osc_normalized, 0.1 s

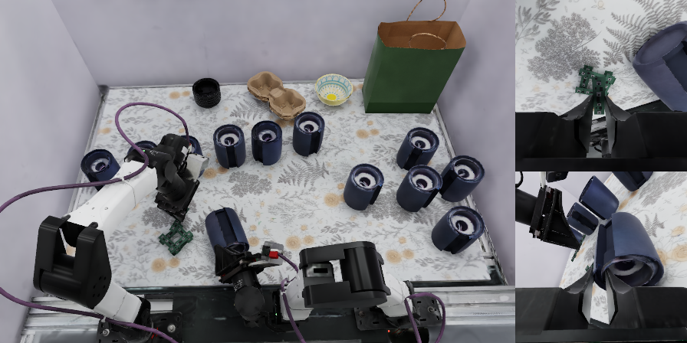R 162 98 85, 97 25 -2, 15 -64 -76, 16. L 257 206 93, 16 -11 -98, -48 -88 2, 16. Camera -178 11 952, 54 -1 -84, -6 -100 -3

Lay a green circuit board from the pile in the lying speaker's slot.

[0.000, 0.000, 0.000, 0.000, 0.000, 0.000, 1.00, -0.007, -0.083, 0.047, -0.008, -0.008, 0.085, 1.00]
